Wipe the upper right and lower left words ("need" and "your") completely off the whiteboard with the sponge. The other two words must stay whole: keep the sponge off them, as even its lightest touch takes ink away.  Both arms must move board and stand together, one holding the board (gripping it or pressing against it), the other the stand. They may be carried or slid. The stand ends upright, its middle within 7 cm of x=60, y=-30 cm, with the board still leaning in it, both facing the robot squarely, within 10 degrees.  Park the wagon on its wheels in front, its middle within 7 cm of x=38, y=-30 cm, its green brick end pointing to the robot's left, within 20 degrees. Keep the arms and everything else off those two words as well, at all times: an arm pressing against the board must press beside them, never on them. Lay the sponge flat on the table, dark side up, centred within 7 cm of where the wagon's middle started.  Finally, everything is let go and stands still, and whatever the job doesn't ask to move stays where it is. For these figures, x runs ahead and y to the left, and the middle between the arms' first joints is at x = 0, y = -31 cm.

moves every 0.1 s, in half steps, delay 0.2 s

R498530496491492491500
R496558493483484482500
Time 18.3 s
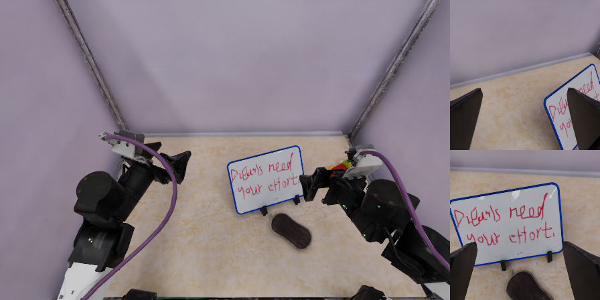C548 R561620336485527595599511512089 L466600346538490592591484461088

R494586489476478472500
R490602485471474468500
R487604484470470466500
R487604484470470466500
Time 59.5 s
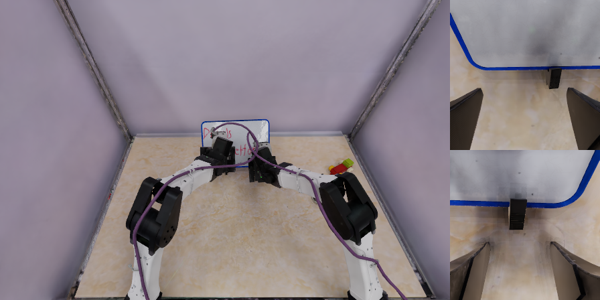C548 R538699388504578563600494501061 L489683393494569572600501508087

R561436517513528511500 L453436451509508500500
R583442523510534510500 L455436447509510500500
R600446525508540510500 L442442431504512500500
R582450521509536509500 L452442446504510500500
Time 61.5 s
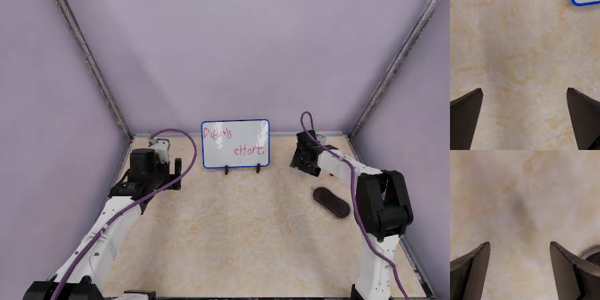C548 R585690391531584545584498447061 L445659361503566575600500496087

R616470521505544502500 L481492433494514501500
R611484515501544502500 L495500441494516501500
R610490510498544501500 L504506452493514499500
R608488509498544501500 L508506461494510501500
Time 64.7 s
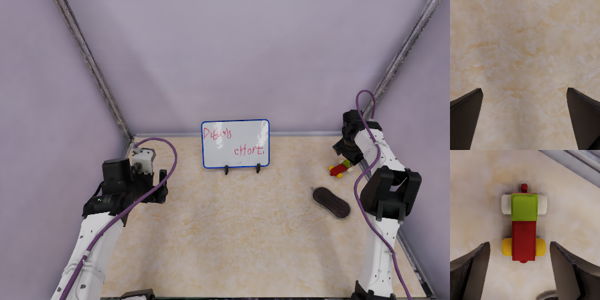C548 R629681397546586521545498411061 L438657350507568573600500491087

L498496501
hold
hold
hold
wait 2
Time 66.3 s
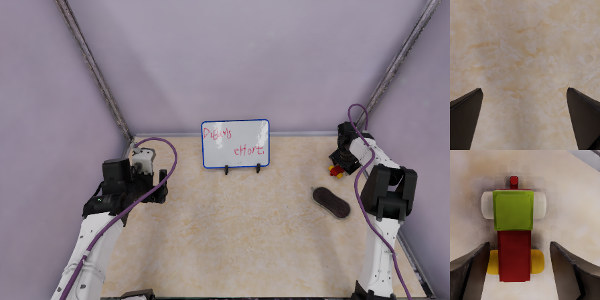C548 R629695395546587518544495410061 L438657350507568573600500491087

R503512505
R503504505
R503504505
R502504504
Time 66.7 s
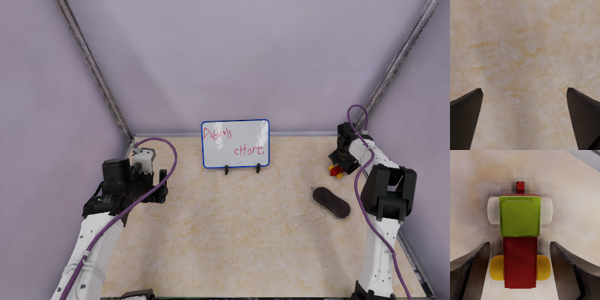C548 R629696396546587520544497410061 L438657350507568573600500491087

R502504504
R502504504500500500460
R504504503500500500460
R502504504500500500464
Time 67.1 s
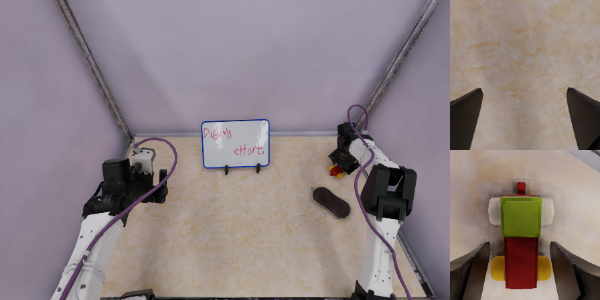C548 R629696396546586520544497410051 L438657350507568573600500491087

R502504504500500500483
R502504504500500500483
R502504504500500500483
R503492501
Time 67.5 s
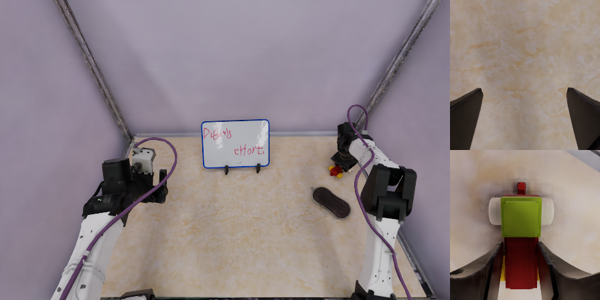C548 R629696396546586520544497410033 L438657350507568573600500491087

R502480499
R501452497
R499424494
R497430495
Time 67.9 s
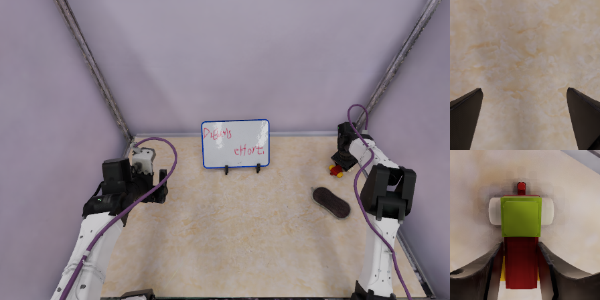C548 R630696397546586520544498410033 L438657350507568573600500491087

R496452489
R495480482
R494490481494500501490
R494488485
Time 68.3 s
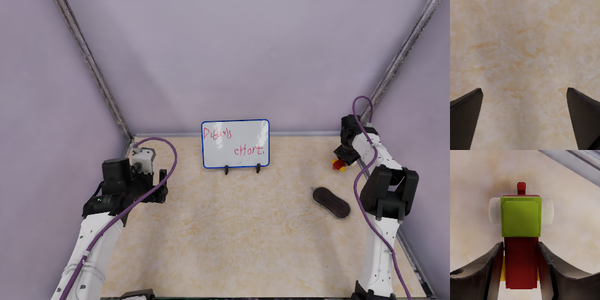C548 R630688398546586522544499410033 L438656350507568573600500491087

R496488489
R497486490
R496486493
R497486495
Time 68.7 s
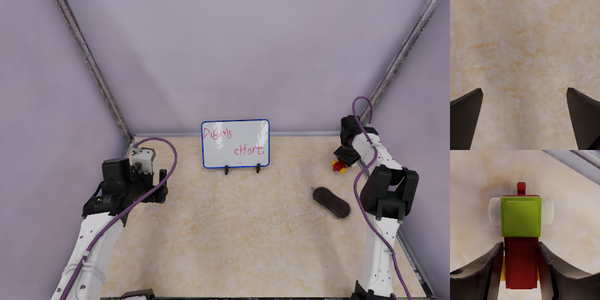C548 R630689397546586520544497410033 L438656350507568573600500491087

R498486496
R499484498
R501480502
R502478504
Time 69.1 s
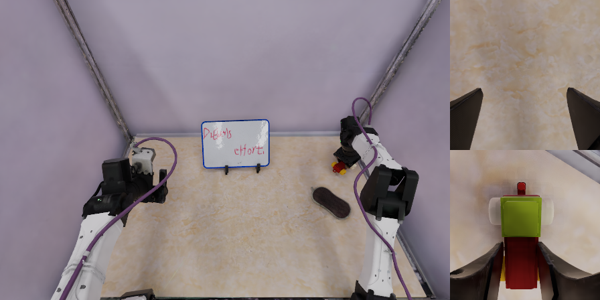C548 R630690396546587518544495410033 L438656350507568573600500491087

R502482504
R500490504
hold
R501508502
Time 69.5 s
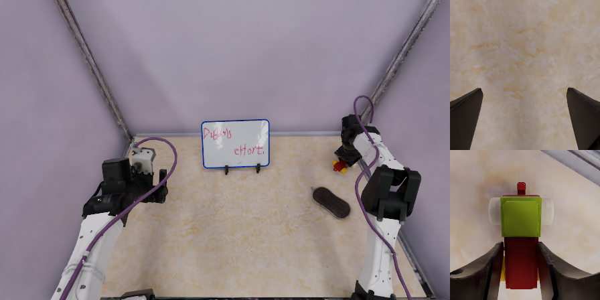C548 R630686396546586520544498410033 L438656350507568573600500491087

R501508502
R501508502
R501508502
R501508502
R501508502
R501508502
R501508502
R501508502
R477506495500484500490
R452504487500468500490
R431498478498454501490
R413468491505444502490
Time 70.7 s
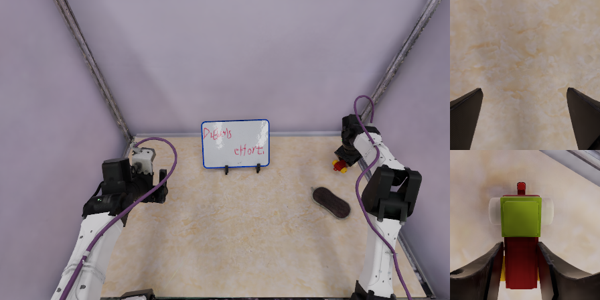C548 R629690394546587519546495411033 L438656350507568573600500491087

R405444509514438501490
R406444511517438502490
R409456504514438501490
R412468498511438503490
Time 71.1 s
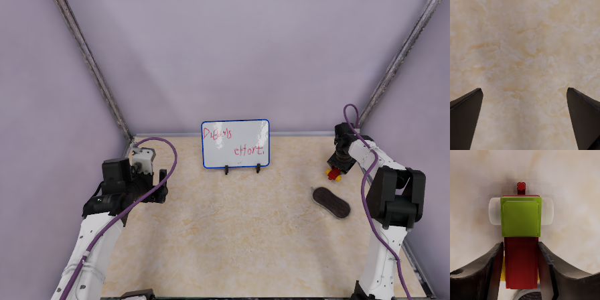C548 R617689389540588527566494425033 L438656350507568573600500491087

R410474494508436502490
R408472494508436502490
R405470493508434502490
R403468494509434504490
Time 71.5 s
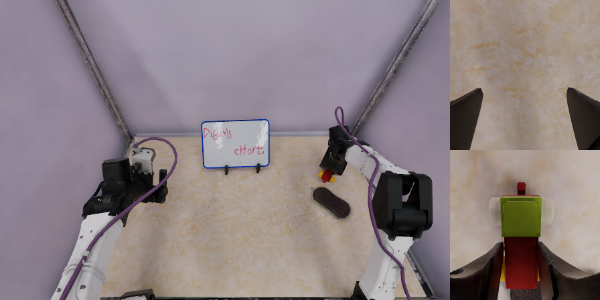C548 R607688386530588537583494445033 L438656350507568573600500491087

R404468491509434504490
R403470489509436504490
R404472487509436504490
R401474486509436504490
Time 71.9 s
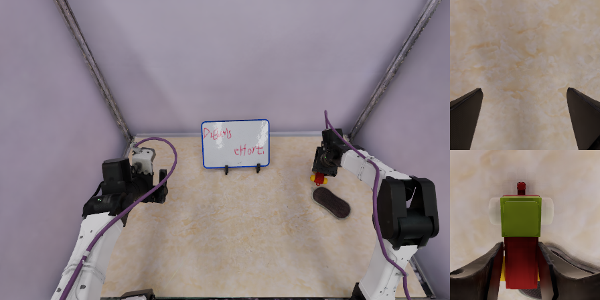C548 R595686383519588544595495469033 L438656350507568573600500491087

R403474485507434505490
R402474483507434505490
R404476482507434505490
R402480479507434505490
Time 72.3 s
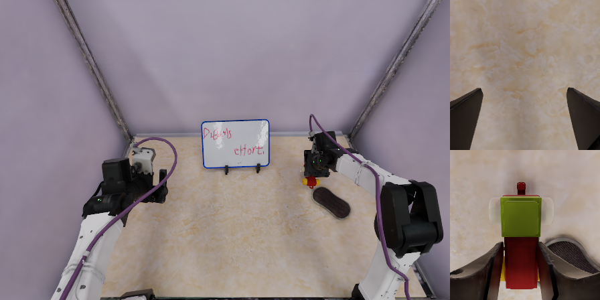C548 R584685380505588547600496496033 L438656350507568573600500491087

R401484477507434505490
R400486475507434505490
R400488475507434505490
R401490474507434508490
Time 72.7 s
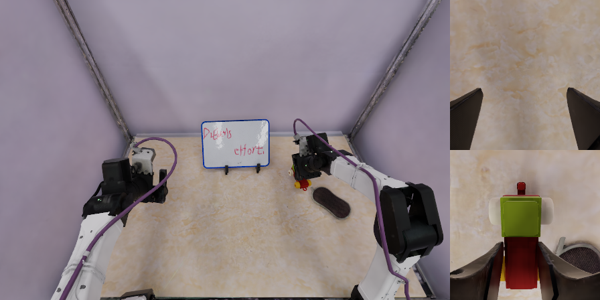C548 R572685377493588546597496522033 L438656350507568573600500491087

R401490472507434508490
R401494470507434508490
R400498468504434507490
R399500466504434507490
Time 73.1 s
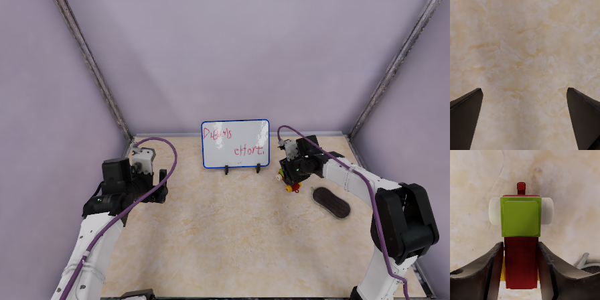C548 R561685374481588543588496548033 L438656350507568573600500491087

R401504465501434506490
R401508465499434507490
R399512466497434506490
R399514466497434506490
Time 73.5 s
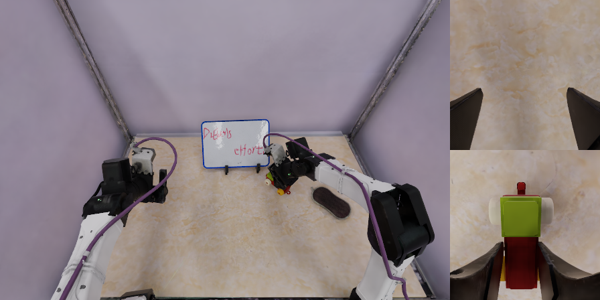C548 R549684370469587538572495569033 L438656350507568573600500491087

R399516462497432506490
R402514458495432507490
R402514458495432507490
R404514457495434507490
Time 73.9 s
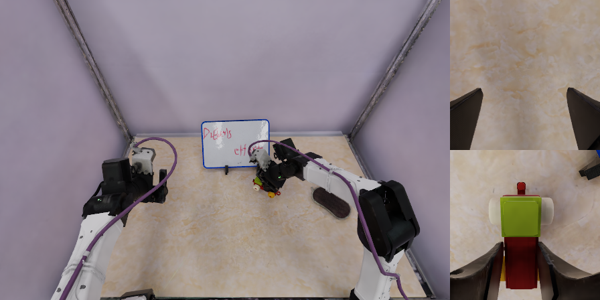C548 R537686368461587528551495586033 L438656350507568573600500491087

R404516454494434506490
R407518451492436507490
R420528455492444507490
R435538456490452508490
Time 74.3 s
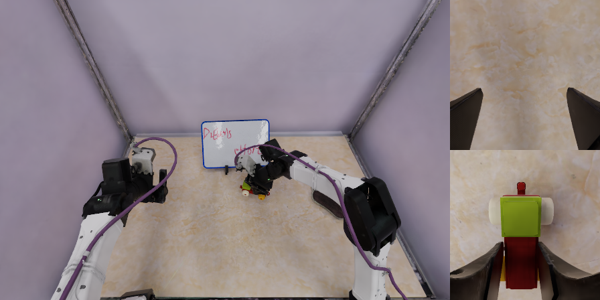C548 R525687365455588517526494596033 L438656350507568573600500491087

R457544462490464508490
R469540472490474508490
R474534478491482509490
R475532479493486508490
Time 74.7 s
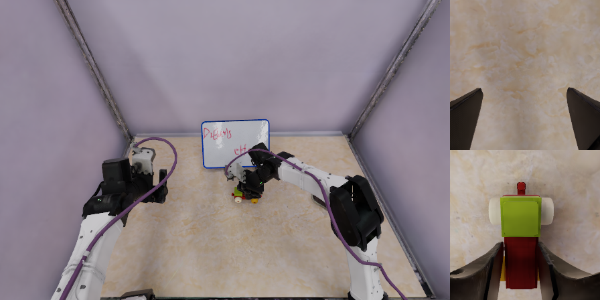C548 R520693363454588509510495599033 L438656350507568573600500491087

R475526479494488510490
R475524479492488511490
R478522476491488509490
R478520476490488508490
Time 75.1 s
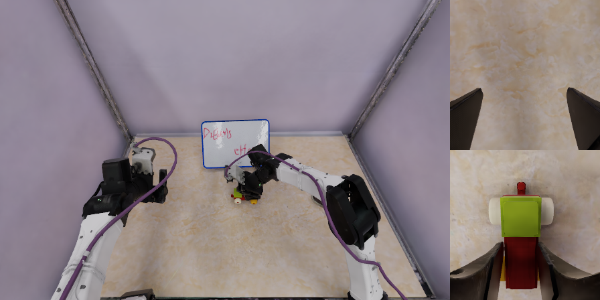C548 R519694363454588510509494599033 L438656350507568573600500491087

R479520475490488508490
R479520475490488508490
R480516477490490508524
R485508481494492506524
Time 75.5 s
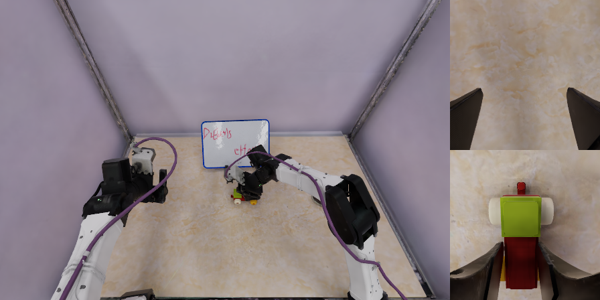C548 R518696363453588508507495600033 L438656350507568573600500491087

R492506486496496505521
R498504492
R504502498
R502498504
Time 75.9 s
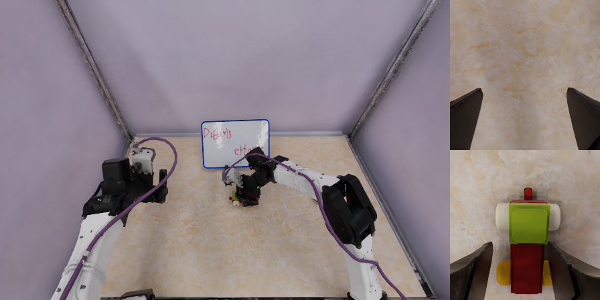C548 R516697360450586503504499600056 L438656350507568573600500491087

R503496505
R505458504502502499532
R505420504502502499532
R524400503501508497523
